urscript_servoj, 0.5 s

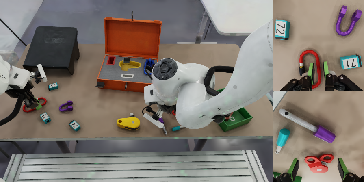R joints 37 -2 2 -148 -39 144 -62, 376 -164 15, 28 -25 -93, 66 75 0, 81. L joints -10 -15 14 -161 -21 154 78, 403 402 25, 14 -21 -97, -82 -57 0, 19. Camera -135 12 713, 66 -3 -75, -2 -100 2
servoj([0.6525, -0.0286, 0.0376, -2.5830, -0.6816, 2.5127, -1.0881]) # right
rq_move(0) # right
servoj([-0.1813, -0.2593, 0.2427, -2.8066, -0.3593, 2.6863, 1.3642]) # left
rq_move(195) # left

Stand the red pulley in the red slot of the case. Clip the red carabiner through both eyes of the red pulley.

servoj([0.6514, -0.0182, 0.0360, -2.5754, -0.6867, 2.5154, -1.0804]) # right
rq_move(80) # right
servoj([-0.2076, -0.2162, 0.2544, -2.8000, -0.4032, 2.7204, 1.3963]) # left
rq_move(194) # left
